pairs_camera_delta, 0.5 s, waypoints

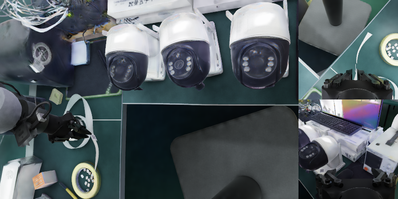R 354 -100 388, -17 -55 82, 67 -67 -31, 89. L -181 103 784, 51 30 81, -73 65 21, 14. Camera 693, -49 -6 -87

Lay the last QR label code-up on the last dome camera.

L: position x=+9 y=+6 z=+13 rotation rx=-0.1 ry=-0.1 rz=+0.2 grip=+1
